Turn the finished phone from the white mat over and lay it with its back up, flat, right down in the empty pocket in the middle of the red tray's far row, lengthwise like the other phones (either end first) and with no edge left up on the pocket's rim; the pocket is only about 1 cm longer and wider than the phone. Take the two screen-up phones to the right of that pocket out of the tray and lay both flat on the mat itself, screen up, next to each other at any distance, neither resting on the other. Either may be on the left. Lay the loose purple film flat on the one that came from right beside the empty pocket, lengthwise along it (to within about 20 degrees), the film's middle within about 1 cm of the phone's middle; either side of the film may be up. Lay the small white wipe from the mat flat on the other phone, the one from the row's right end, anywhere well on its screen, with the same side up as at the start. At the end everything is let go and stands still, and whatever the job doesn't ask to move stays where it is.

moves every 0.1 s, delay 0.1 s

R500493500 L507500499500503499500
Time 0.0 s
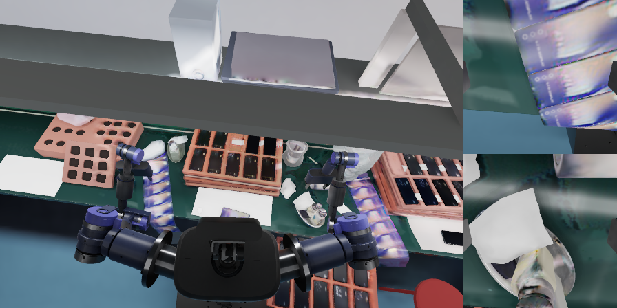C558 R629812390503600499600497499090e637796333 L390809400500600503600500497090e383796342

R498488499 L514501496500505499500
R494477503500501501500 L528502494502511498500
R490468506501501502500 L542502492503516496500
R480470515504503503500 L555502490503521495500
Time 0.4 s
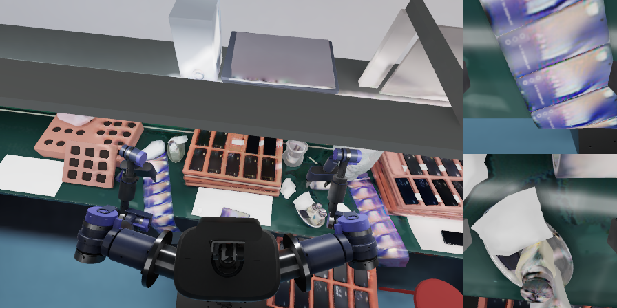C558 R628802391501600500600499499090e635793339 L401808398504600506598497482090e387797341

R472475522506505505500e485489524 L564502489503525494500
R467483526507505506500e482492517 L567502487504525493500
R464490529508505506500 L567501486504526493500
R463493528507506506500 L566502484504526494500
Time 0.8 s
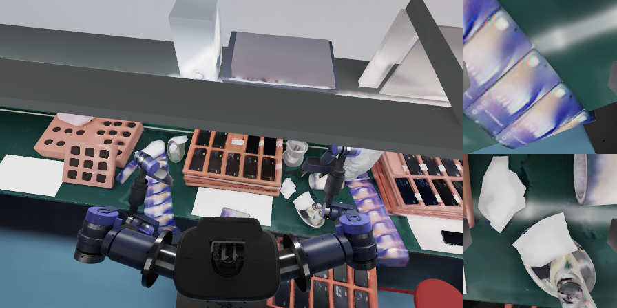C558 R618794401495599511599505491090e630789348 L425808395515599509586492450090e395799338

R463494528507506507500 L566502482504526494500
R463494529508506507500 L565502480504527494500
R462494528508506506500 L565501479504527493500
R463494528507506506500e478498502 L564501477504527493500
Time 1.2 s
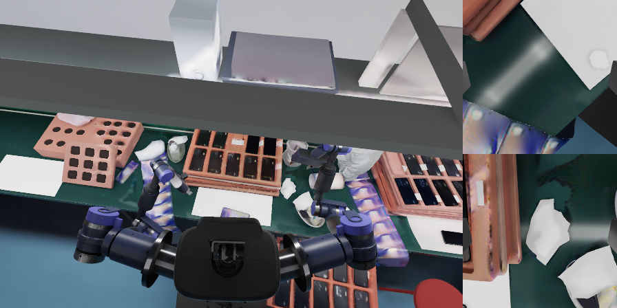C558 R601790416488596526597517481090e616788351 L457809386529595507554489417090e403800335

R462494528507506506500e479498502 L564501475505526494500
R463493528507505506500 L563501473505526494500
R462493528507505506500 L562501472504527493500
R462494528508506506500 L561501470504528493500
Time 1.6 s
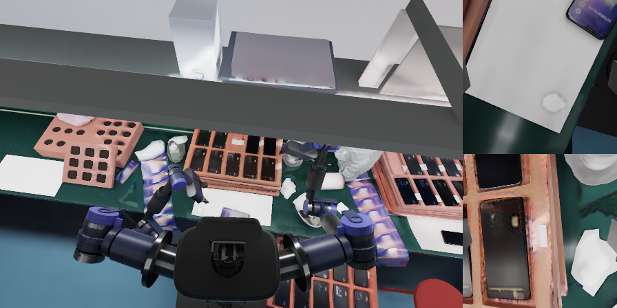C558 R589787428483591537593527476090e607787352 L481809377538592501521493402090e409800334

R462494527508506507500 L560501468504527494500e510494510
R463494527507506507500 L552509472504523495500e503495509
R463494527507506506500 L543517477503520495500
R463494527507505506500 L526527485501512497500
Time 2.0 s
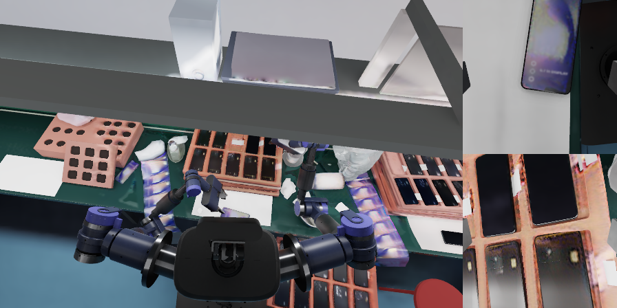C558 R573783443480583552587540470090e596786351 L507813364546588490479500402090e412798336

R464494526507505506500 L512533491500506499500
R473497518505504504500 L505526493e486503496
R481499510502502502500 L501518496e487502499
R490501504 L499509497
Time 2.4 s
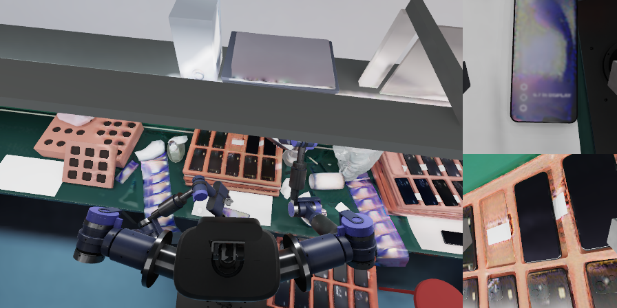C558 R563780453479577560582548468090e590786349 L511823362546588488474501403090e410799335

R495502499 L499503496
R497503498 L500501497
R497503498 L500500497
R497503498 L500500497
R497503499 L500500497
R498501499 L500500498
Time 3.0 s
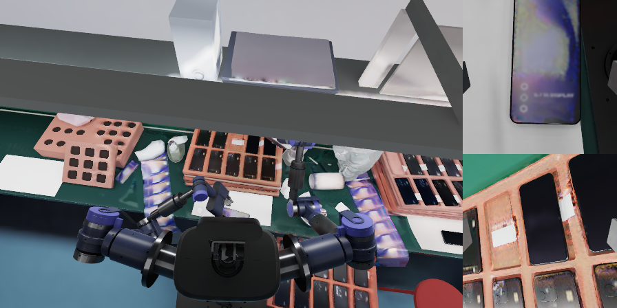C558 R562780453478577560582548468090e589785350 L510824362546588488474500403090e409799335

hold
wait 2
L499506498
L499512496501501500500
L499519496
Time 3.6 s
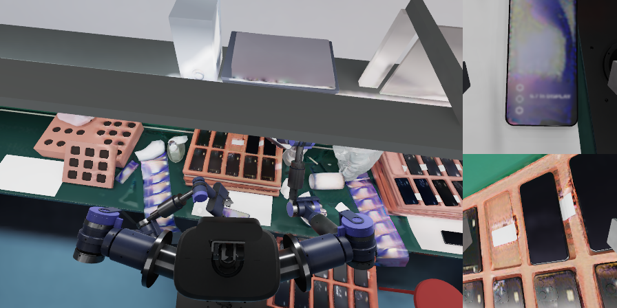C558 R561780453478577560582548468090e589785350 L510826360546588488473501404090e408800333

L498525497500502500500
L498521498
L499516499
L500508500
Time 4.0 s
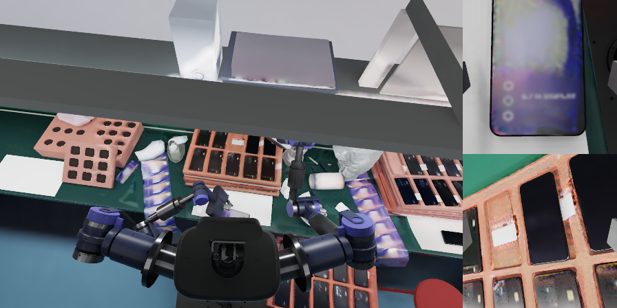C558 R561780453478577560582548468090e589785350 L510835360546588487471501404090e405801331

hold
hold
hold
L500504501
L500508503500499499500
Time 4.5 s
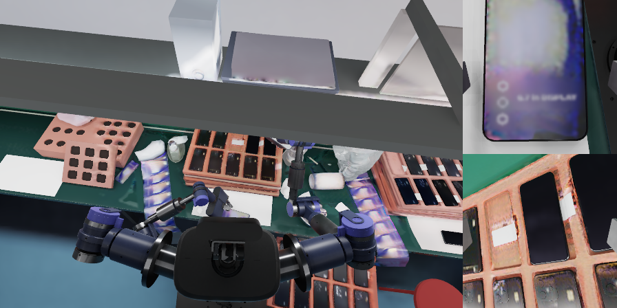C558 R561780453478577560582548468090e589785350 L510836360546588487471501404090e404801330

L500507503
L500506500
L500504500500500501469
L500501500500500500469
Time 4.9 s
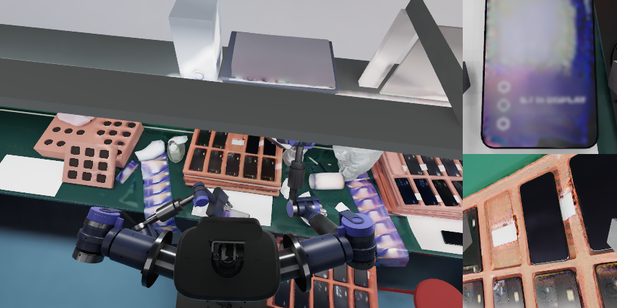C558 R561780453478577560582548468090e589785350 L510839360546588487472501404076e403802329

L500500500500500500483
L500500500499500500483
L500493500500500500483
L499488500
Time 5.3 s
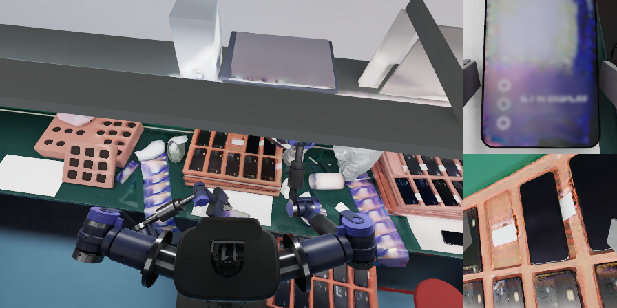C558 R561780453478577560582548468090e589785350 L509839360546588487472500404076e404801330

L500473500
L500460501
L502450505496497498490e513491522
L502444508493494497490e515488526
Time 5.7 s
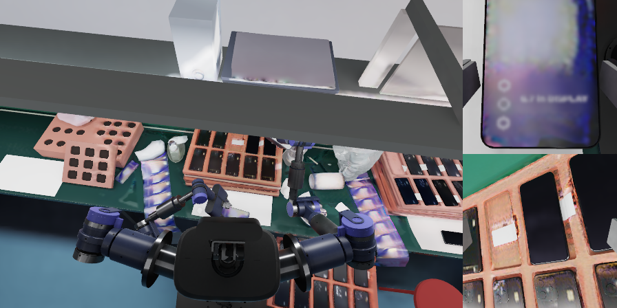C558 R561780453478577560582548468090e589785350 L509824361546588486474498403076e408799335

L504448517488489495490
L505454524483484492490
L506466527480481491490
L506476528478479491490
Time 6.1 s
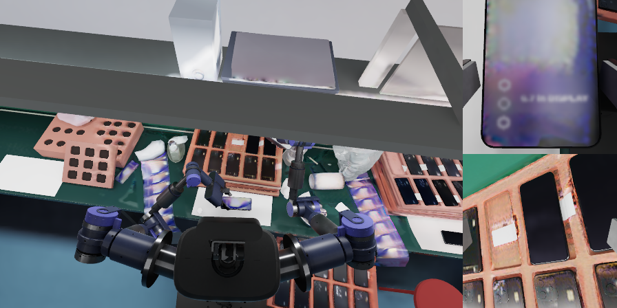C558 R561780453478577560582548468090e589785350 L511804370558578478496476403077e413796341

L506479528478479491490e495499505
L506480529478479490490e491499506
L505482530478479490490
L504482530478479491490
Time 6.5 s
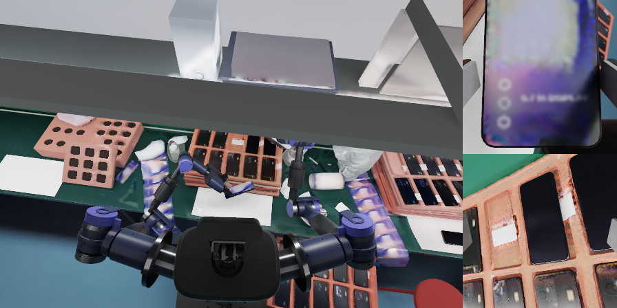C558 R561780453478577560582548468090e588785349 L513796383576561476521443420077e414796341

R498500498501501503500 L505480529478480491490
R496499496501502506500 L506480529478480490490e496502497
R493499491500504511500 L506481530478479490490e492504496
R489497488500506517500 L504482530478479491490
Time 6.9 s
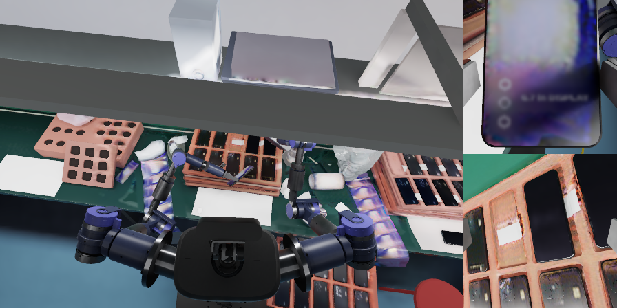C558 R559779451473574562576556466090e587787345 L517787396589543485532417454077e416797339

R486497484500508521500 L504482529478479491490
R484497481500510524500e494517463 L505481530478479491490
R482497480501510525500e499519459 L505481530478479491490e499503492
R484497480501509524500 L505481529479479490490e495504493
